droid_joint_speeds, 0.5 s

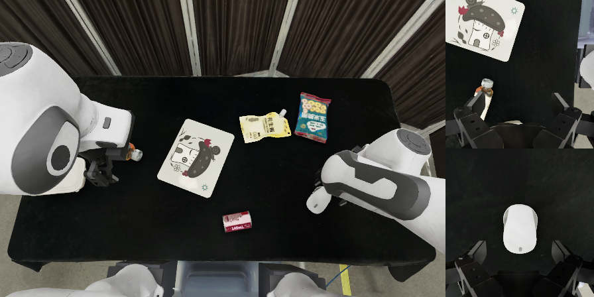R joints 9 -7 -29 -162 0 147 -25, 310 -349 80, -14 11 -98, -64 -77 0, 85. L joints 0 -41 0 -155 -1 112 45, 319 243 298, -3 -1 -100, -100 1 3, 85. Camera 152 -13 838, 36 1 -93, 5 -100 0

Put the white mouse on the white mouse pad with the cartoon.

[0.11, 0.32, 0.04, -0.02, 0.47, 0.28, -0.32, 0.00, 0.00, 0.00, 0.00, 0.00, 0.00, 0.00, 0.00, 0.00]
